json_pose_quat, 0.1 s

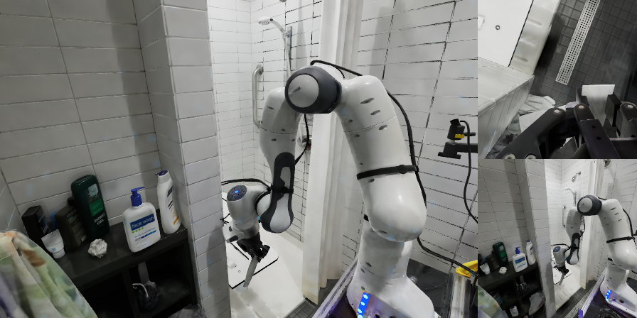R 395 55 -37, 2 -27 -96, -97 -22 5, 23. Camera -84 602 639, 67 -66 -34, -71 -70 -4
{"arm": {"position": [0.395, 0.055, -0.037], "rotation": [0.103, 0.776, -0.616, 0.093], "gripper": 0.023}}

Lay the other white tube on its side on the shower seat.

{"arm": {"position": [0.415, -0.011, -0.058], "rotation": [0.036, 0.681, -0.731, 0.028], "gripper": 0.000}}
